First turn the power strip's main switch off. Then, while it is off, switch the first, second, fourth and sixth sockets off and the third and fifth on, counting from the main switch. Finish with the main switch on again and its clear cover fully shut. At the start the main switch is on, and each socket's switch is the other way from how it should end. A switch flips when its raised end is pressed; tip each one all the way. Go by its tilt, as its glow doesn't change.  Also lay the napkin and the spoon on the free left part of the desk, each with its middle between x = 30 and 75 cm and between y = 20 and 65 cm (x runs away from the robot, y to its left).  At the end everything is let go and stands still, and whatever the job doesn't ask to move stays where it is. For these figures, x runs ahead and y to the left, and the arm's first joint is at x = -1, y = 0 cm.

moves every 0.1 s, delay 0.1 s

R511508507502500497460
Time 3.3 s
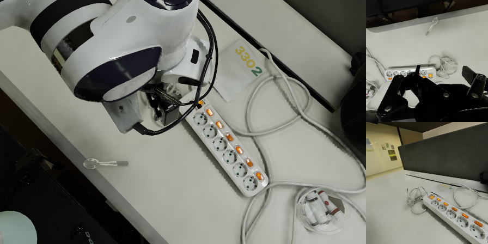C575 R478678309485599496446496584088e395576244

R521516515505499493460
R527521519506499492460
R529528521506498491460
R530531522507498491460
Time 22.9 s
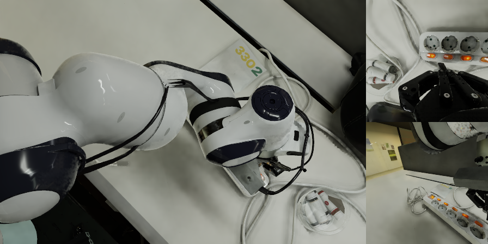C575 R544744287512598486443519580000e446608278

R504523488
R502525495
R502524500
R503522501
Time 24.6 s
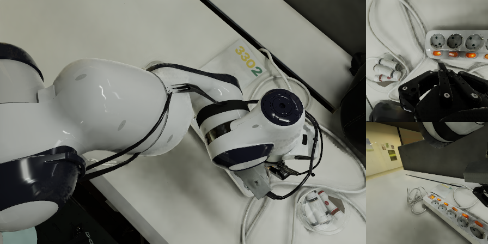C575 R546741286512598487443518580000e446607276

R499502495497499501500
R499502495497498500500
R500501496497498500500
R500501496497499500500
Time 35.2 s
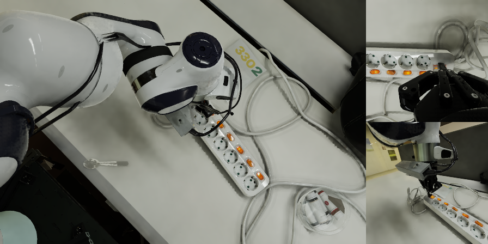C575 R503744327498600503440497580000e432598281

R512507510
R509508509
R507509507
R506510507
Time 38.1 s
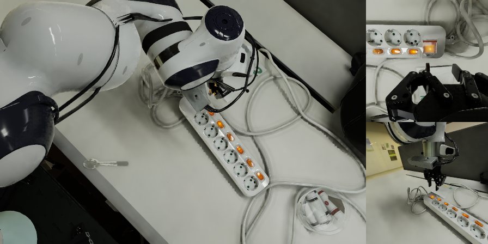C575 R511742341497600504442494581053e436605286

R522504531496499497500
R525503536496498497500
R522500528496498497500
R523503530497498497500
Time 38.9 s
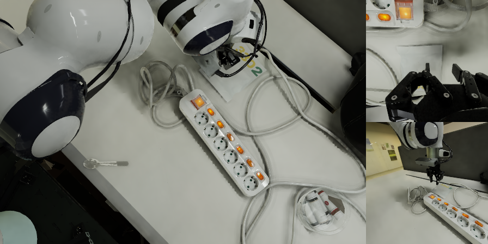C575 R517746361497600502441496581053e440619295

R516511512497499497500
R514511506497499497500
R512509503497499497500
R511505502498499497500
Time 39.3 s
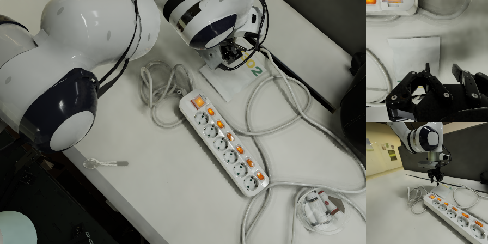C575 R519752366497600502441497581053e442626298

R510503502498499497500
R510501502498499497500
R510501502498499497500
R509501502498498497500
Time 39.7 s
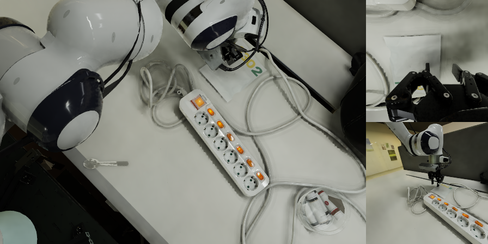C575 R520755367497600501442497581053e443630299

R509499501498498497500
R508497500498498497500
R508494499498499497500
R507493499498499497500
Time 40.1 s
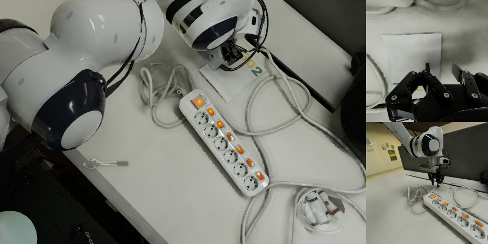C575 R521757367497600501441497581053e444632300

R507492499498499497500
R507493498498499497500
R506493498
R504495498
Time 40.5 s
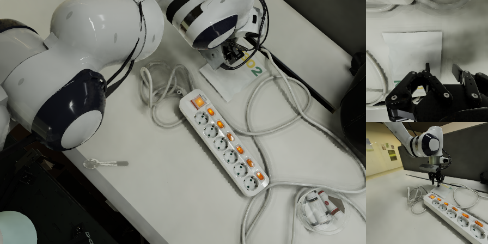C575 R522756368499600501441499581053e444632300

R501497498
R500498498
R499499498
R499499498
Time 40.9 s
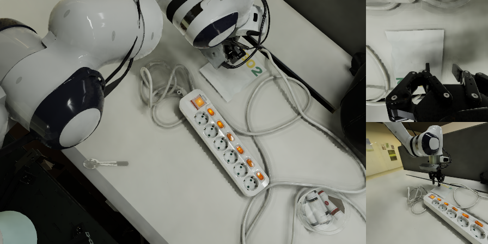C575 R523755367500600500441501580053e443632300

R499499499
R499499499
R499499499
R499499499
R499499499
R499499499
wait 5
R499508496500498501500
R500516493500496501500
R501519494501496501500
R502520497501496500500
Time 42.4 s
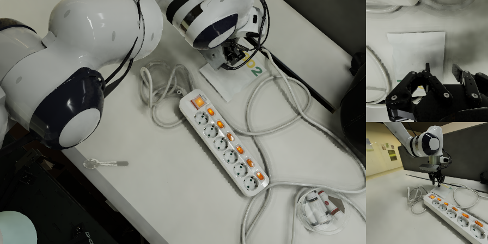C575 R522756366500600498440501580053e443632300

R503517502502497500500
R504513505502497499500
R504510507503497499460
R505508507503497499460
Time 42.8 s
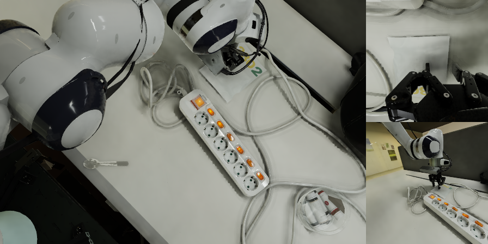C575 R522759364499600497440501580053e444633300

R504508507503497499460
R504508507502497499465
R503508505502498500480
R503510503501498500488
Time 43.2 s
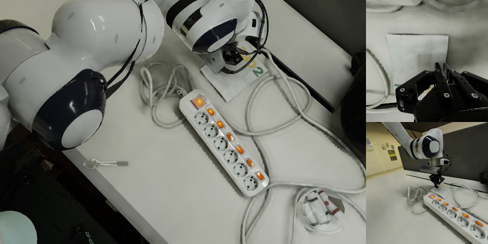C575 R522759365500600499439501579011e444633300

R503510501501499500492
R503510501501499500492
R503510501501499500492
R503510501
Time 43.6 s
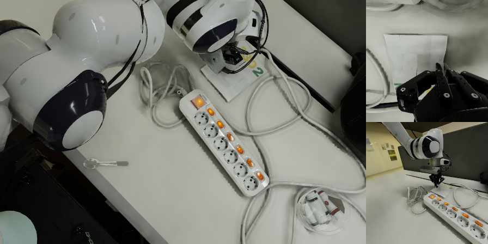C575 R522759365499600499438500579009e444633300

R503509501
R503509501
R503509500
R502498502
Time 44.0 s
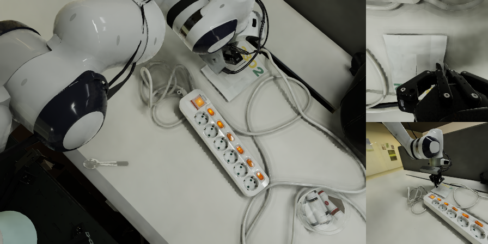C575 R522759366499600500438500578009e444633300

R501487504
R495469511
R489450519
R488453516
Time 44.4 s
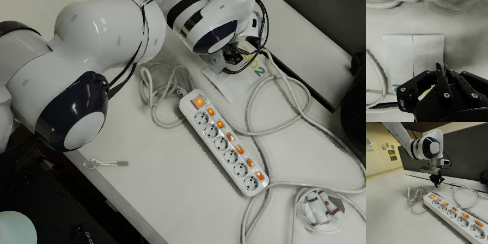C575 R522758366500600501438500578009e444633300

R488461510
R490473503
R492484498498502500492
R492488496497503500492
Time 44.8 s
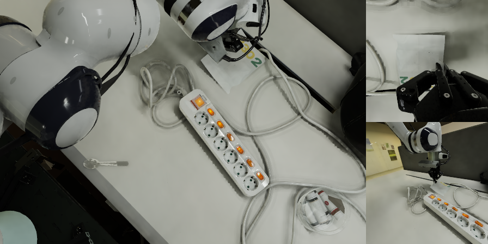C575 R521751371500600502436499577009e442629300

R492488496497503500492
R492488497498502501492
R494488497
R497491497
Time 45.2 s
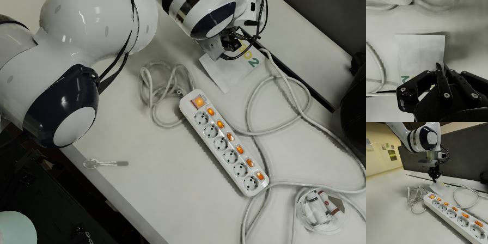C575 R520749371499600501437499578009e442628300

R500496497
R501500498
R501503499
R501504501
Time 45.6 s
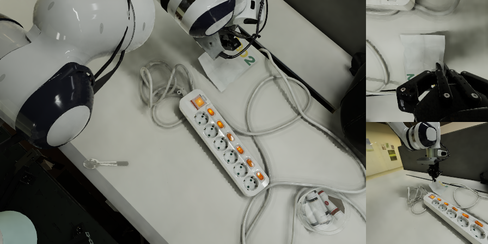C575 R519747370499600500438500578009e441626299

R501503502
R502502503
R502502503
R502502503
R502502503
R502502503
R502502503
R492502513500498499492
R481501524501497499492
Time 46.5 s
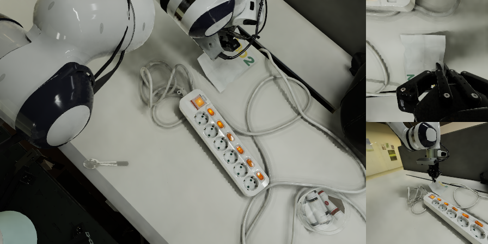C575 R519747369499600499438500578009e440626300

R475501530500496499492
R469500534500495499492
R468500535500494500492
R469500535500494500492
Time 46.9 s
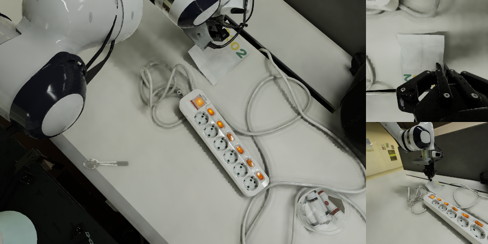C575 R511747377500600500434500575009e437626302

R480500525500496500492
R479501524500496500492
R477501525500495500492
R471500530500494500492
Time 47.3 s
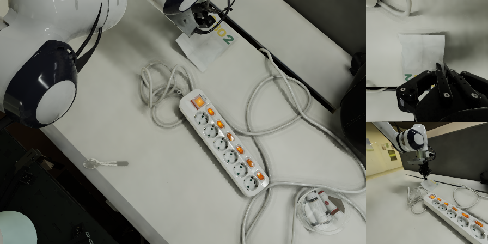C575 R502748386500600500430500572009e433627305

R478500524500495500492
R475500524500494501492
R472501523499493501492
R467502526499492501492
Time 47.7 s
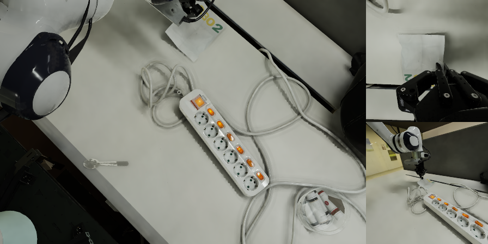C575 R494748393501600500426500567009e430628308

R475502520499493501492
R472502520499495501492
R470502520499496501492
R465503522499496501492
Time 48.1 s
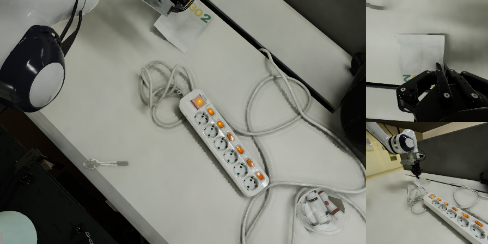C575 R485749400500600500422500562009e427629310

R473502517499497501492
R470503517
R468505516
R463507518
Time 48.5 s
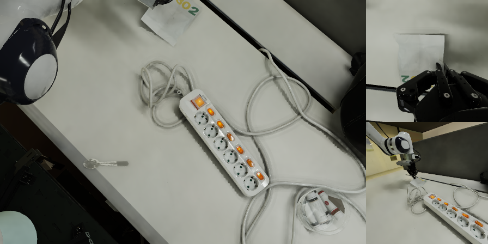C575 R475750405500600500420500559009e424630312

R472505514
R470507514
R468508515
R464510516
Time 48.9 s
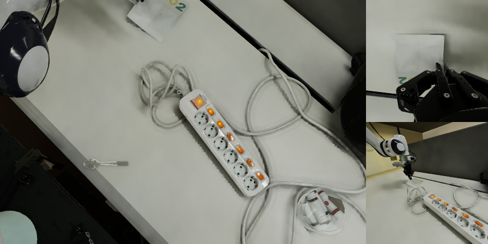C575 R465752409500600499419500559009e420631314

R472508514
R470509514
R472509514
R472509513
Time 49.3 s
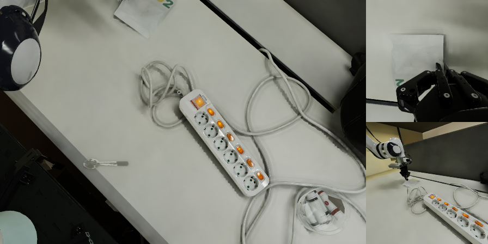C575 R455755413499600499419500559009e416632316

R473508513
R481506511
R485505509
R488504508
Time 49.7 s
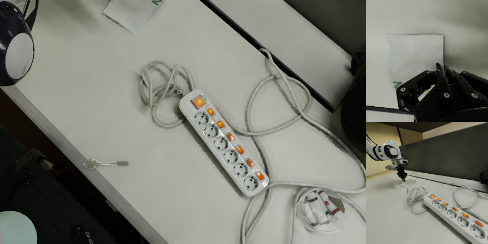C575 R447757415500600499419500559009e413633318

R490504507
R490504507
R490503507
R490503507
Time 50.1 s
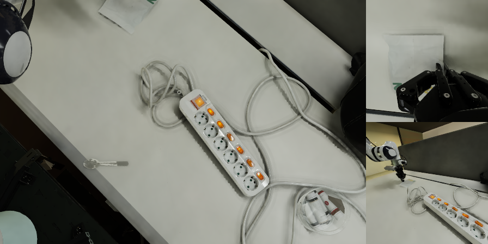C575 R443758416500600499419500559009e411634318

R491503507
R491503507
R494502506501500500540
R497501505501500500540
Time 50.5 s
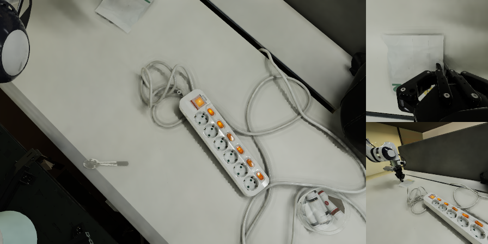C575 R441759417500600499419500559009e410635319

R499501504501501500540
R500500504501501500527
R500500503500501500515
R499500503
